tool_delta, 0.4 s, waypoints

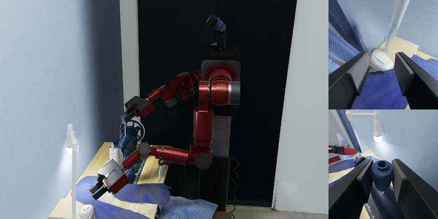R -202 651 1655, -70 39 -59, -64 0 76, 24. L -290 823 1239, -75 56 -37, -44 0 90, 37. Camera 932, 0 34 94, 100 0 0

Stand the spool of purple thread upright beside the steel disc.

R462645459490516517497 L500500500500500500499
